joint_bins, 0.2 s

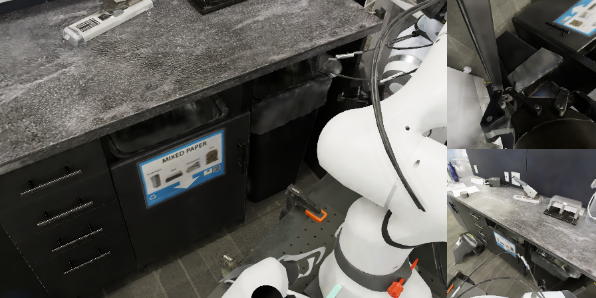R joints -83 59 19 -101 83 151 -104, 349 -544 -145, 73 -5 -68, 54 66 52, 88. Camera -95 453 812, 46 -47 -75, -71 -70 0

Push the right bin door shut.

129 124 116 130 103 119 114 255
